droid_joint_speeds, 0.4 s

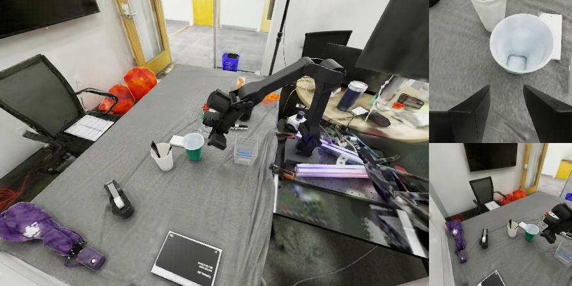R joints 21 100 69 -27 0 8, 406 154 153, 50 18 -85, 24 -97 -7, 36. Camera 243 611 667, 20 -64 -74, -95 -30 0

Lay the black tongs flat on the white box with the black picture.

[0.05, 0.19, -0.08, 0.80, 0.01, -0.06, 0.56]
